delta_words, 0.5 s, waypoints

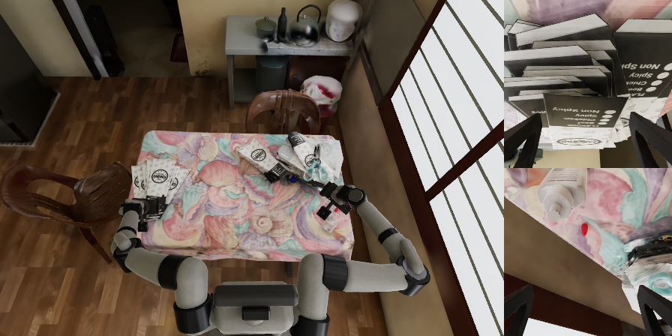R 383 1124 566, 23 94 24, -72 0 70, 89. L -444 1269 612, 0 84 54, -100 -1 2, 73. Camera 1318, 2 84 54, 100 -2 0

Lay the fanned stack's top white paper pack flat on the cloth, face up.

R right 0 open 1 L right 1 down 3 near 1 tipaway 0 close 26
